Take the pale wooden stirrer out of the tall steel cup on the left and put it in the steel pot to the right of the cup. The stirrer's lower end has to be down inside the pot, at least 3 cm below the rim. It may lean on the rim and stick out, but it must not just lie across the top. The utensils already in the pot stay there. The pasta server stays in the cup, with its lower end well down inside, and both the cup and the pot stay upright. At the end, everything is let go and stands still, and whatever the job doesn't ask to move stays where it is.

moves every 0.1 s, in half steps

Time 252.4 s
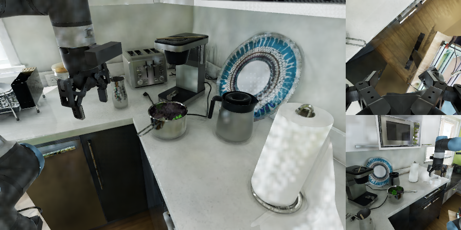C531 R446564359497600501468501405085

R496500514502502499500
R489500528504506501500
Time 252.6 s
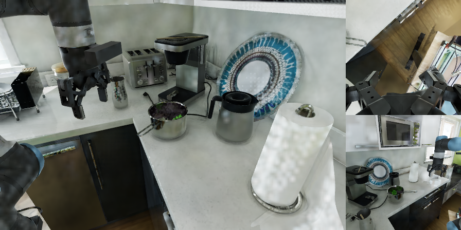C531 R446564360498600502467501406085

R479502558509512502494
R473504579513516502494
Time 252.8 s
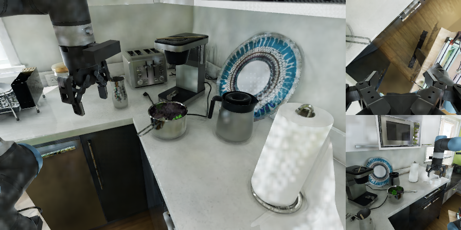C531 R444564365497600505463504407082

R462506609518522503488
R455506625522526504493
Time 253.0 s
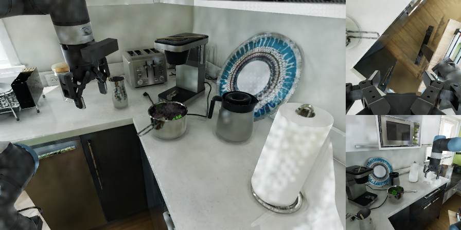C531 R441564375497599511457509410075

R449508642524530505487
R448508644524530505493
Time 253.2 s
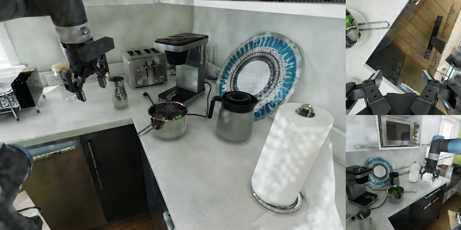C531 R436564389498598519448515416068

R448508646523530506488
R448508644523530506494
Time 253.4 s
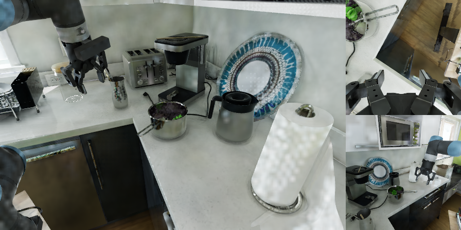C531 R432564402499596527440521423062

R450510645524530505487
R450512645524530505493
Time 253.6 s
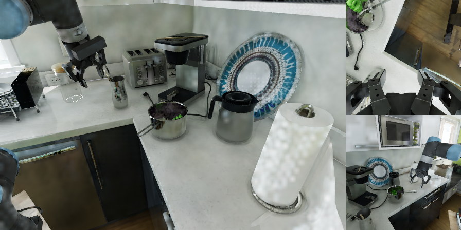C531 R428565415501594535433526431055

R450514645524530505486
R450516643523530506492
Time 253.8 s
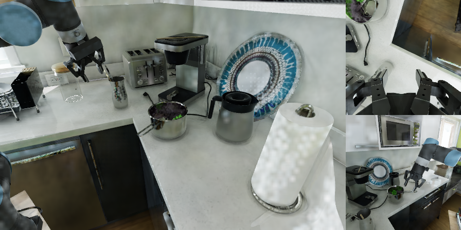C531 R423565429503591542426531440048

R452518645523530506483
R454520644523530506491
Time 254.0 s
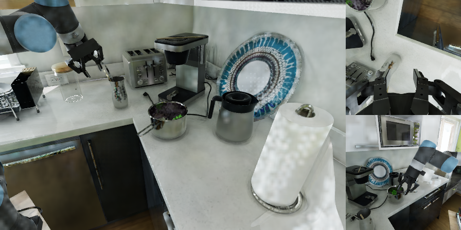C531 R419566442507587548420534450039

R456526646523530506487
R458530643522530504495
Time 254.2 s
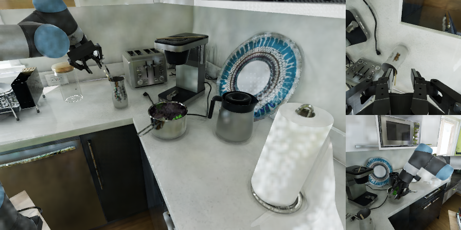C531 R416567452509584553417536458035

R463536640522530504500
R468536634522530504500
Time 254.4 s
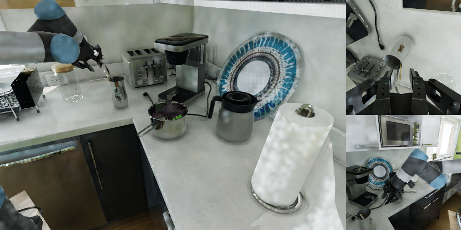C531 R412570469515579559412538472030

R477536615518524505500
R482536597516520504500
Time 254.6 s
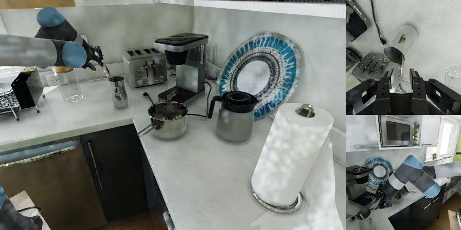C531 R410573479519576563410538481030

R491530563509514504500
R494524545507510502500
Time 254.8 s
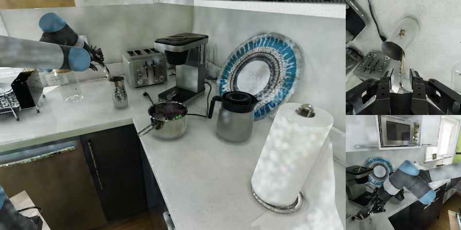C531 R409575485521574564408538487030

R499512519
R498508509
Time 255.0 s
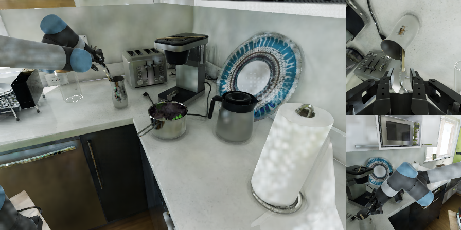C531 R409576487522573565408538488030

R500504500
R500504500
R500504500
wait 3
R500510506
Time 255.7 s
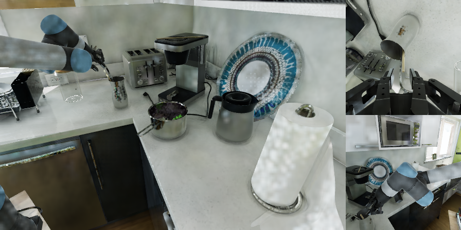C531 R409576487522573565408538488030

R502518514
R504532530
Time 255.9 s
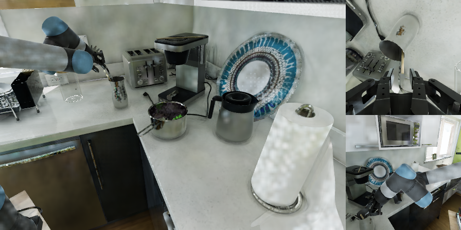C531 R410579488522573564408538488030

R507540540
R510542541
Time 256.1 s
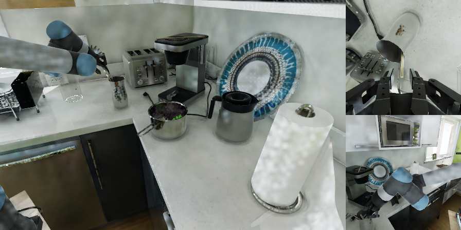C531 R410583492521573564408538488030

R511540538
R508530529500502500494
